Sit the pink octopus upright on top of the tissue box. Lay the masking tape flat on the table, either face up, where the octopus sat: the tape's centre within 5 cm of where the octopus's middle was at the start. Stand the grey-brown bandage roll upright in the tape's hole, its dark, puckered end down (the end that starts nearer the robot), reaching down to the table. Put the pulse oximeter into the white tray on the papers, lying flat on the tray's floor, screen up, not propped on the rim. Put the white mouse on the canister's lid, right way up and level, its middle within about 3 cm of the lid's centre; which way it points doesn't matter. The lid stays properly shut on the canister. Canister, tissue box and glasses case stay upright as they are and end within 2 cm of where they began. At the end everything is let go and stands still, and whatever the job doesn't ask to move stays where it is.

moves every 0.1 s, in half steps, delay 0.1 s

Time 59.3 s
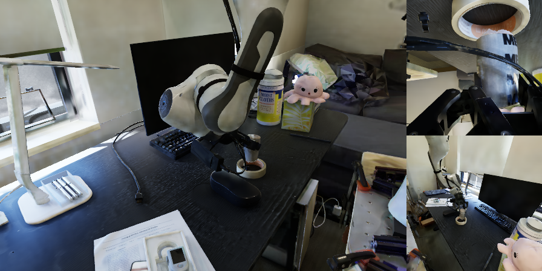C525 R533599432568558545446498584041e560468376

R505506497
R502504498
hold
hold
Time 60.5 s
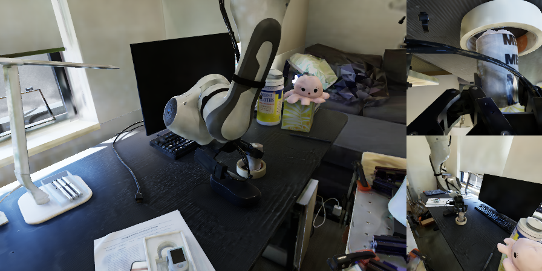C525 R535607431568560542446502584041e557470376

R488512500
R486504500
R488500500
R490500503
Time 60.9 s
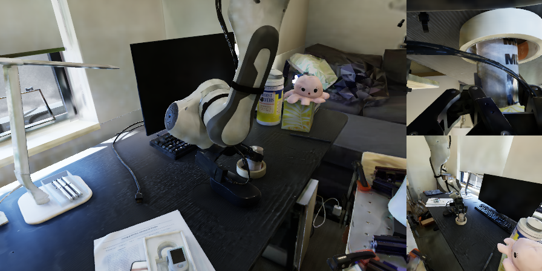C525 R535609432568559543446501584041e555472375

R490500503
R492500501
R494502499
hold
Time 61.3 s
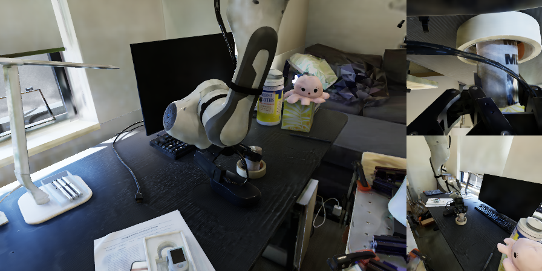C525 R534609432568559543446501584041e554473374

hold
hold
hold
hold
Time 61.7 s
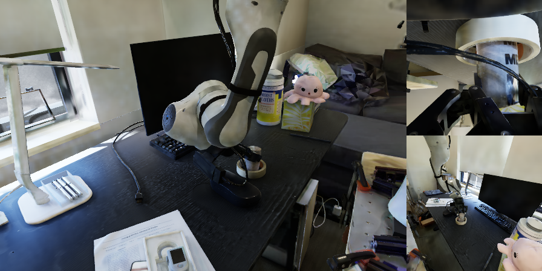C525 R534609432568559544446500584041e554473374

R502500500500500500531
R502500500500500500531
R502500500500500500531
R502498500500500500524
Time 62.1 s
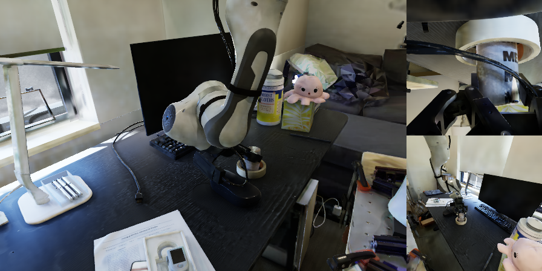C525 R534609432568558544446500584052e554473374

R500498500500500500516
R500496500500500500507
hold
hold
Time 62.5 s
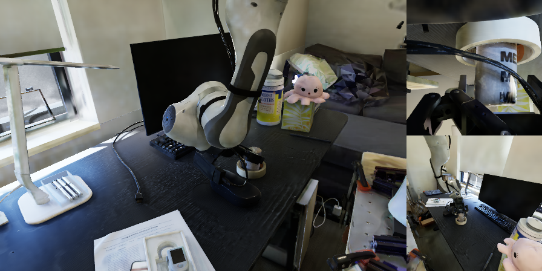C525 R534609432569558544446500584072e554473374

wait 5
R487478492
R476460485
R469424479492500513500
R467398475482500526500
R479376479475498535500e623390475
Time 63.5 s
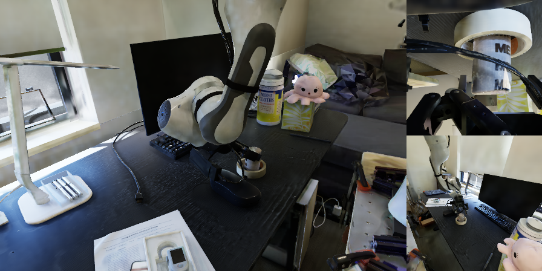C525 R531604431567560543447499585072e557470373

R494366483470498540500e649380474
R510396487473496535500
R518430488478496527500
R518470488485496518500
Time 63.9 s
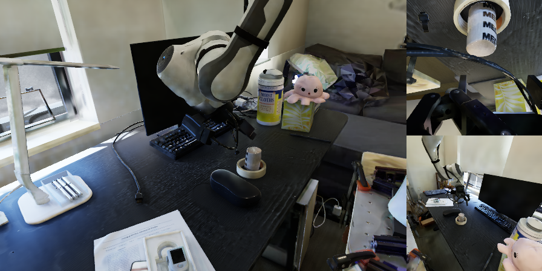C525 R527586430557574536448499585072e571458371

R514498488490496511500
R510512489493496507500
R507516493493496505500
R505514495494496503500
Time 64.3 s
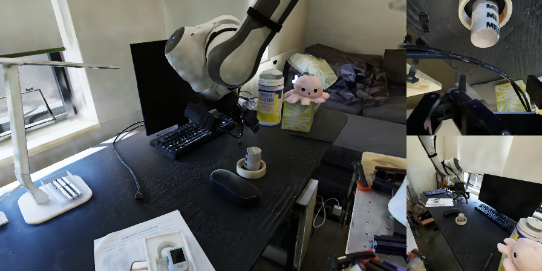C525 R528582429554577534448499585072e577454370

R503510496494496503500
R502506498495496503500
hold
hold
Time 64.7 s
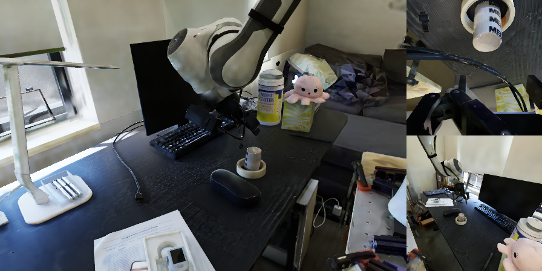C525 R528584428552578533446500584072e578454370

hold
hold
hold
hold
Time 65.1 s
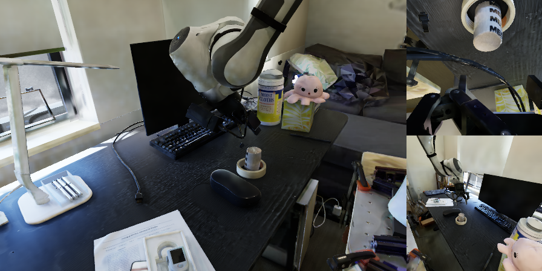C525 R529583428551579533446500584072e579453370

hold
hold
hold
hold
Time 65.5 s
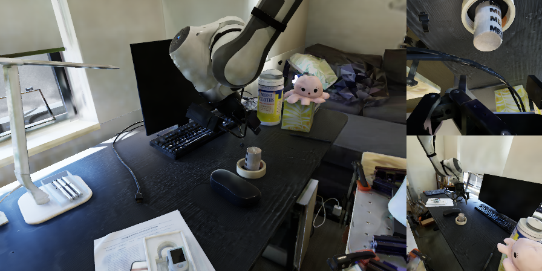C525 R529583428551579533446500584072e579453370

hold
hold
hold
hold
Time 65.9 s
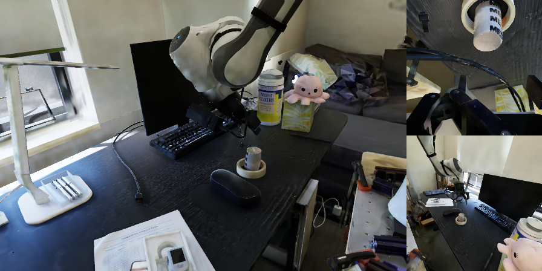C525 R529583428551579533446500584072e579453370

hold
hold
hold
hold
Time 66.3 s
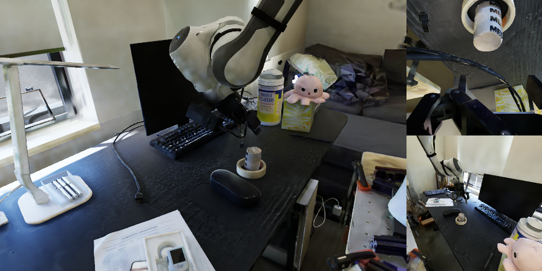C525 R529583428551579533446500584072e579453370

done
